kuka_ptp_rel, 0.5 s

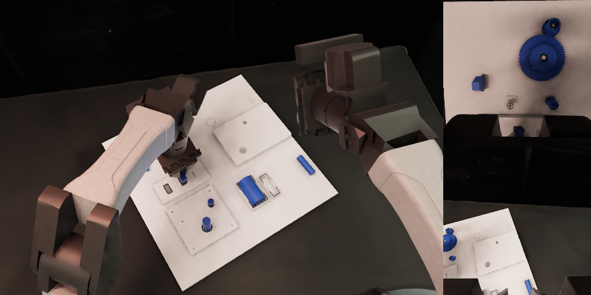R joints 1 72 71 -41 1 0, 337 -246 216, 75 -1 -67, 0 -100 1, 31. L joints -35 130 112 -63 -12 -51, 372 -6 40, 24 9 -97, 30 -95 -1, 9. Camera -4 -3 809, 47 -12 -87, -25 -97 0

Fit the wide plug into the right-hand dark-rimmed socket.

R: GRIP(30.3)
L: PTP_REL {A1 1.71, A2 2.76, A3 3.34, A4 -1.46, A5 3.79, A6 0.99}
L: GRIP(0.0)
